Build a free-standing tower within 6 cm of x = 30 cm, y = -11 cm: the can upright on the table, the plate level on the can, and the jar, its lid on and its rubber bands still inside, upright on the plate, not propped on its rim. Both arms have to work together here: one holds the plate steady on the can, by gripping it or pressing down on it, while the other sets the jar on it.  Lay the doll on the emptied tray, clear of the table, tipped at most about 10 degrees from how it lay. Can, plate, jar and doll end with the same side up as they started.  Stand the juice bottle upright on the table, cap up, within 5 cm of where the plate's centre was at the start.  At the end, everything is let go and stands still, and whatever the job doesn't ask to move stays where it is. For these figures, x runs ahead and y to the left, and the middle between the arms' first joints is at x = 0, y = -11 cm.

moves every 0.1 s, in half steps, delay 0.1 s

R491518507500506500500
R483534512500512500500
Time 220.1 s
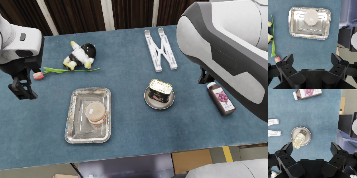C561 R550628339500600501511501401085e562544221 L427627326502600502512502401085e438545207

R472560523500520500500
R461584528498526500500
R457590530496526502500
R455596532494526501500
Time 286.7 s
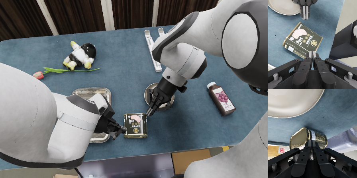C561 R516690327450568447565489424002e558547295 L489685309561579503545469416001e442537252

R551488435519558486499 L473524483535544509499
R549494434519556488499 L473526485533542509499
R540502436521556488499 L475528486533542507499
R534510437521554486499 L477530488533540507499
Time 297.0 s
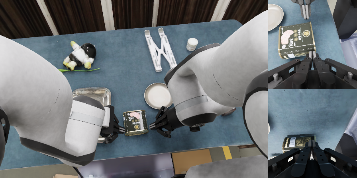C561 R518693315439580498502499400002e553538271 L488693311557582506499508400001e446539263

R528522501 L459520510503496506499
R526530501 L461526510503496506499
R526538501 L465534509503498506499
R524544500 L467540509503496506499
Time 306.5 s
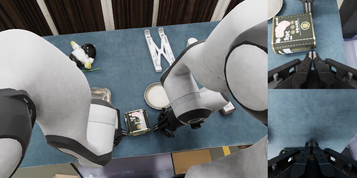C561 R523702316448585492514499401002e553542284 L490699309550586509511505401001e450542269

R506478505504484482499 L484498498501480512499
R506480505503490486499 L488500501501486508499
R504482502505494488499 L491500507503490506499
R502484502505498490499 L491502509503492506499
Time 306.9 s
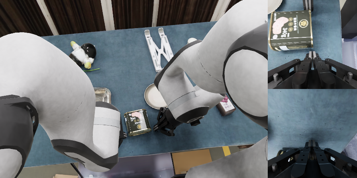C561 R523702316452587489521499402002e552541283 L490700307546588511518503402001e451542269

R502484502503498490499 L491502511503494506499
R502484502503498492499 L491502511503496506499
R502484502503498492499 L491502511503496506499
R502484502503498492499 L491502511503496506499
R502484502503498492499 L491502511503496506499
R502484502503498492499 L491502511503496506499
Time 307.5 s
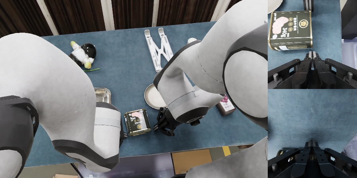C561 R523702316453587489521499402002e552541283 L490700307546588512519503402001e451542269

R502484502503498492499 L493502509504498504499
R502484502503498492499 L495504508
R502484502503498492499 L496504504
R502484502503498492499 L496504502
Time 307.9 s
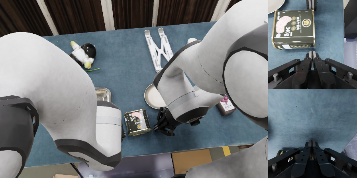C561 R523702316453587489521499402002e552541283 L489699309544589514520505402001e451542269

R502484502503498492499 L498504500
R502484502503498492499 L498504500
R502484502503498492499 L498504500
R502484502503498492499 L498504500
R502484502503498492499 L498504500
R502484502503498492499 L498504500
R502484502503498492499 L498504500
R502484502503498492499 L498504500
R502478504503498492499 L500506500
R504472504503498492499 L500506502
R504468504503498492499 L500506502
R504462504503500492499 L502506504
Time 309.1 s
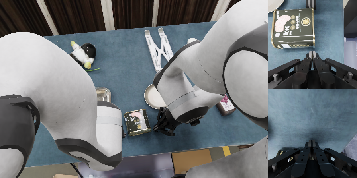C561 R523702316453588489522499402002e552541283 L488700308544589514520505402001e452542269

R502462500503500494499 L502504504
R500460498503500494499 L501504506
R501464494 L501502506
R499468490 L501500506
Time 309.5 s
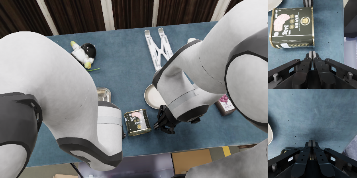C561 R523701318454588489521499402002e552541282 L488700308543589513520505402001e452542270

R499470486 L502500504
R500472484 L502500504
R500472484 L502500504
R497472488
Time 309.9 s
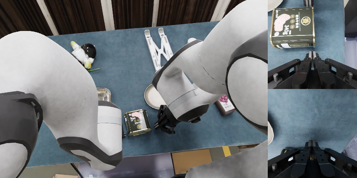C561 R524701317455589488522498403002e552540280 L488700308543589514520505402001e452542270

R496472500
R495472510506502501499
R496476518506504503499
R496484518504504502499
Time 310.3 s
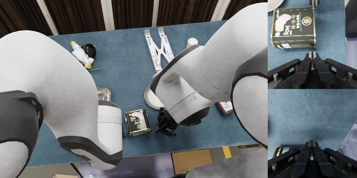C561 R524699315457589488523498403002e551539276 L489701309543589514520505402001e452542270

R499492512
R499500506
R500506502
R502506500
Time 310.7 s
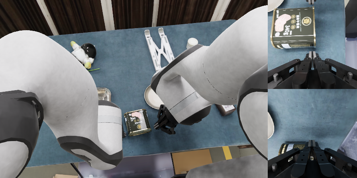C561 R523696316456589490521500402002e552538272 L489701309544589514520505402001e452543270

R502506500
R502506502
R502506502
R502506502
R502506502
R502506502
R502506502
R500506502
R500506502
R498504504
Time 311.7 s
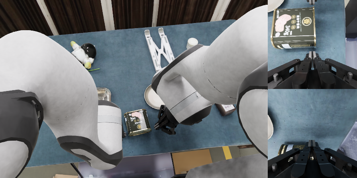C561 R524697316456589490521499402002e552538273 L489701309544589514520505402001e452543270

R497502506
R497500506
R500500504
hold
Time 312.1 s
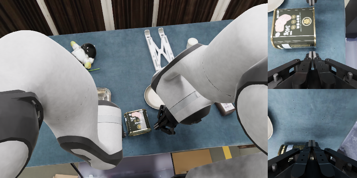C561 R523697316456589489521499402002e552539274 L489701309544589514520505402001e452543270

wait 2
R500504500 L500500500
R500508500 L502500500
R498512500
R498514500
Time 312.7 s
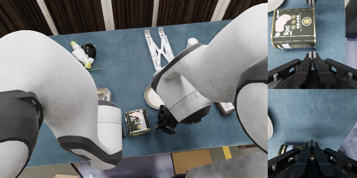C561 R523698316456589489522499402002e552539275 L489701309544589514520505402001e452543270

R498514502
R498514504
R499512506
R499510506
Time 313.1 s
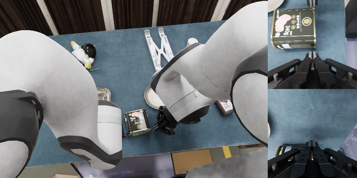C561 R523699316455589488523498403002e551539277 L489701309544589514520505402001e452543270

R499508506
R498506504
R500506504
R500504504
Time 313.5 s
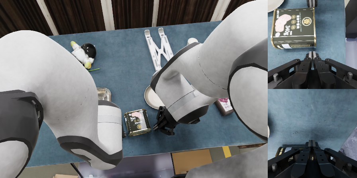C561 R523700316455589488523498403002e551540279 L489701309544589514520505402001e452543270

R500504504
R500502504
R500502504
hold
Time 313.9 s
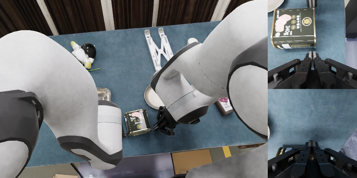C561 R523700316455589489522499402002e551540279 L489701309544589514520505402001e452543270

hold
R496502500
R494500499
R494500497
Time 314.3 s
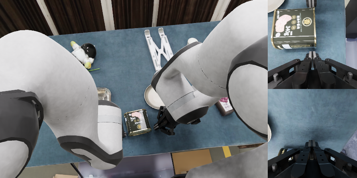C561 R523700317455589490521499402002e551540279 L489701309544589514520505402001e452543270

R494500497
hold
hold
hold
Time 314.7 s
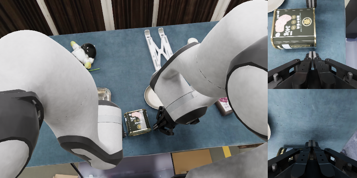C561 R522700316456589490522499402002e551540280 L489701309544589514520505402001e452543270

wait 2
R500502500 L502502500
R498504500 L504502500
R494504499 L506502501
R492504499 L508502501
R490504499 L508502501
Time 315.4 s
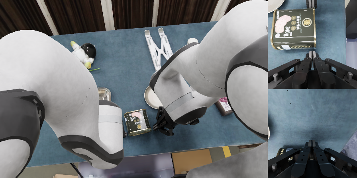C561 R522701316456589490521499402002e551540280 L489701309544589514520505402001e452543271

R490504499 L508502501
R492502499 L508502501
R492502499 L506500501
R494500499 L506500501
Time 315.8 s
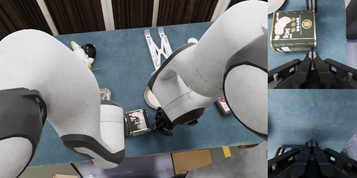C561 R521701316456589490521499402002e550541281 L491701309544589514520505402001e453543271

R492500499 L508500501
R492500499 L508500501
R490500499 L510500501
R490500499 L510500501
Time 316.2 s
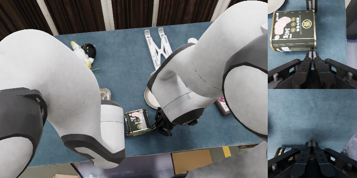C561 R521701316456589490520499402002e550541281 L491701309544589514521505402001e453543271

R490500499 L510500501
R490500499 L510500501
R490500499 L510500501
R490500499 L510500501
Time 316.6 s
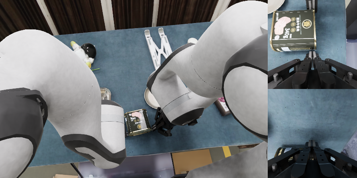C561 R521701316457590490520499402002e550541281 L491701309544589514521505402001e453543271

R490500499 L510500501
R490500499 L510500501
R490500499 L510500501
R490500499 L510500501
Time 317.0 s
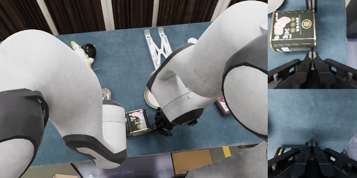C561 R521701316456590490521499402002e550541281 L491701309543589514520506402001e453543271

R490500499 L510500501
R490500499 L510500501
R490500499 L510500501
R490500499 L510500501
R490498499 L510498501
R490496499 L510496501
R490494499 L512494503
R488492501 L512492503
R488488501 L512488503
R488486501 L512486505
R488482503 L512482505
R487478505 L513478507
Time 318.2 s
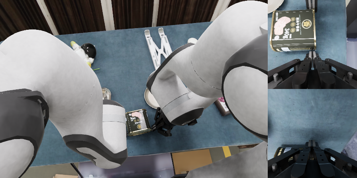C561 R521701316456589490521500402002e550541281 L490701309542590514520506402001e453543271

R487474507 L513474507
R489470507 L513470509
R489466509 L513466511
R489462509 L513464511
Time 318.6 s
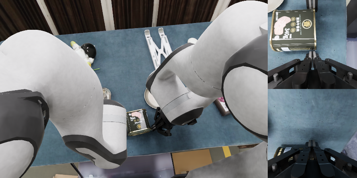C561 R520701316457590489522499402002e550541281 L490701309541590513520504402001e453543271

R489460511 L513462513503500494499
R489458511 L513460513505500494499
R487460509 L513460511505500492499
R487462507 L513460511505502492499
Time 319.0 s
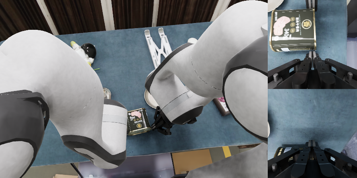C561 R520700317458590489522499402002e550540280 L490701310541591512521504402001e453543271

R488464503 L513462509505502492499
R488466503 L513462509505502492499
R488466501 L513462509505502492499
R488466501 L513462509505502492499
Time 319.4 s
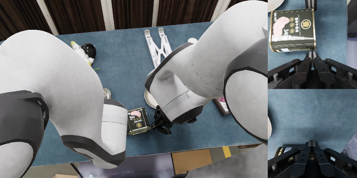C561 R520700317458590490522499402002e550540280 L490700310540591512521504402001e453543271

R488466501 L513462509507500493499
R488466501 L513462509507500493499
R488466501 L513462509507500493499
R488466501 L513462509507500493499
R488466501 L513462509507500493499
R488466501 L513462509507500493499
R488466501 L513462509507500493499
R500500500500500500499 L500500500500500500499
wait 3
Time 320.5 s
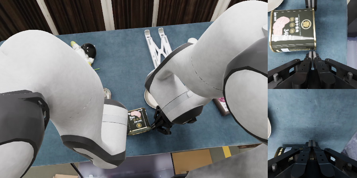C561 R520700317458590489522499402002e550540280 L490701310540591511520503402001e453543271

R502498504 L502496502
R502496504 L502496502
R502496504 L502496502
R498496502 L502496502
R496496502 L504496502
R494496501 L506494503
R494494501 L506494505
R492494501 L506492505
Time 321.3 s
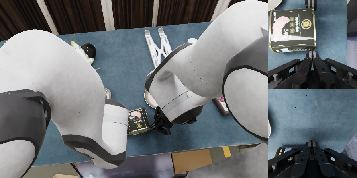C561 R521701317458590489522499402002e550540280 L490701310540591511520503402001e454543272

R492492501 L506490505
R492490501 L506488505
R492486501 L505484507
R492482503 L503480506
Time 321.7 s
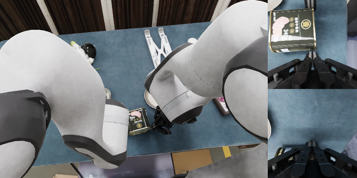C561 R521701317458590490522499402002e550540280 L490701310539591511520504402001e454543271

R492480503 L503476508
R491476505 L503472508
R491472505 L503470510
R491470505 L503468510
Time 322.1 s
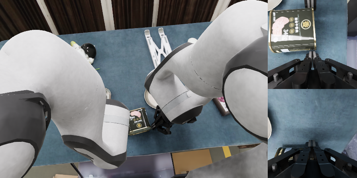C561 R520701317458590490522499402002e550540280 L490701310539592511520503402001e454543271

R491468505 L505466511
R492470503 L505466509
R492470501 L505468507503500494499
R492472497 L506470505503500494499
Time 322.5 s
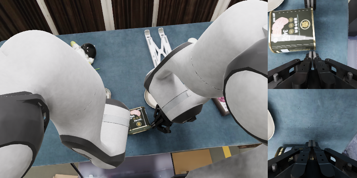C561 R520700318458590490522499402002e550540279 L490700311538592511521503402001e453543271

R492474497 L506472505503500494499
R492476495 L506472503503500494499
R492476495 L506472503503500494499
R492476495 L506472503503500494499
R492476495 L506472503503500494499
R492476495 L506472503503500494499
R492476495 L506472503503500494499
R492476495 L506472503503500494499
R492476495 L506472503503500494499
R492476495 L506472503503500494499
R492474495 L504470502503500494499
R492472495 L504468504503500494499
R492470495 L504466504503500494499
R492468495 L504464504503502494499
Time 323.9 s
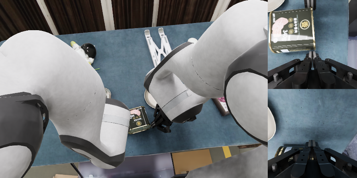C561 R520699319458590490522499402002e550540279 L490700311538592511521503402001e453543271

R492468495 L504462504503502494499
R493468493 L504462502503500494499
R493468491 L504462500503500494499
R493466489 L504462500503500494499
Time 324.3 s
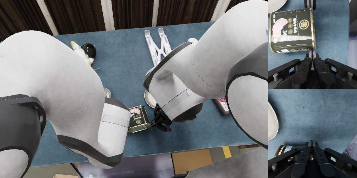C561 R520699320459591491522500402002e550540278 L490699312538592511521503402001e453543270

R493466489 L504462500503502494499
R493466487 L504462500503502494499
R493468485 L504462500503502492499
R492468483 L504462500503500492499
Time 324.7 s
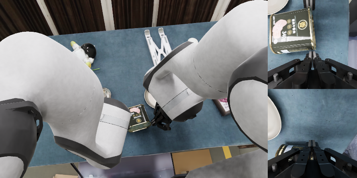C561 R520698321459591491522500402002e550539277 L490698312538592511521503402001e453542269

R494468483 L504462498503500492499
R494468483 L504462498503500492499
R494468483 L504462498503502492499
R494468483 L504462500503502494499
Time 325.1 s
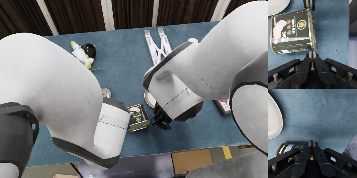C561 R520697321459591491522501402002e550539275 L490697313538592511521503402001e452542267

R494468481 L504462500503502494499
R494468481 L504462500503500492499
R494468481496500504499 L504464500503500492499
R496468482496500504499 L504464500503502492499
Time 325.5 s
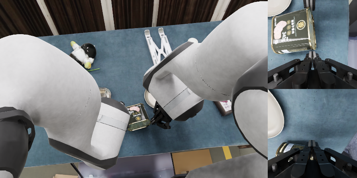C561 R520696321459591492521501402002e550539274 L490696313537592511521504402001e452541266

R496470482496500504499 L506466499501502492499
R496472482496500504499 L506466499501502492499
R496474480496500504499 L506468497501500492499
R498476480494500503499 L507470495501500492499
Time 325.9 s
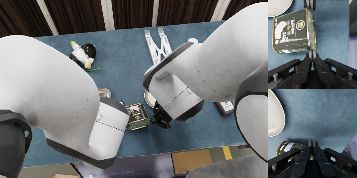C561 R519695322459591492521501402002e550538273 L490695314537592511521504402001e451541265

R498476480494500503499 L507470495501500492499
R498476480494500503499 L507470495501502492499
R498476480496500504499 L507470495501502492499
R498476480496500504499 L507470495501502492499
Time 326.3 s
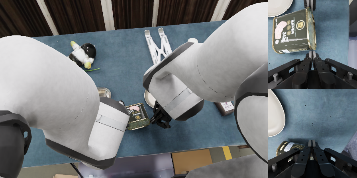C561 R519695322459591492521501402002e550538273 L489695314537592511521504402001e451541265

R498476480 L507470495501500492499
R498476480 L507470495501500492499
R498476480 L507470495503500492499
R498476480496500504499 L507470495503502492499
R498476480496500504499 L506470497503502492499
R498474482496500504499 L506468497503502492499
R498472482496500504499 L506466499503502492499
R496470483496500504499 L506464499503502492499
R496470483496500504499 L506464501501500492499
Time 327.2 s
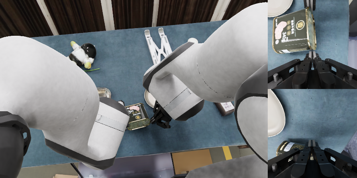C561 R519695322459591492521501402002e551538273 L490695314537592511521504402001e451541265

R496468483496500504499 L506462501501500492499
R498468484494500503499 L506462501501500492499
R498468482494498503499 L506462501503502492499
R498468482494498503499 L506462501503502492499
